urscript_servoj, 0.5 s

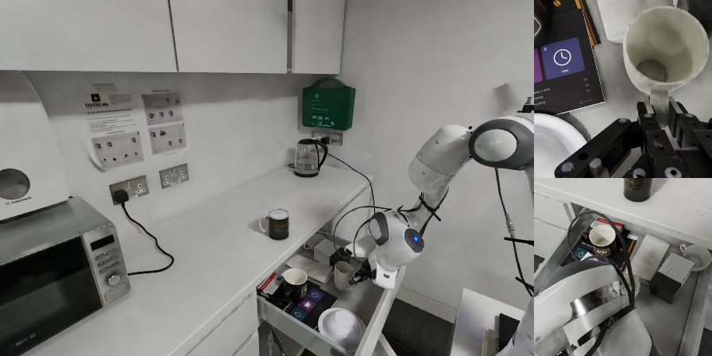R joints -17 22 9 -136 -152 169 -23, 491 -48 -123, 52 -14 -84, -26 -96 -1, 17. Camera 225 763 612, 61 -71 -36, -76 -65 -2
servoj([-0.3042, 0.3884, 0.1508, -2.3724, -2.6597, 2.9524, -0.4028])
rq_move(205)

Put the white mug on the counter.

servoj([-0.1478, 0.0745, -0.0257, -2.5534, -1.8208, 2.9991, -1.0725])
rq_move(254)
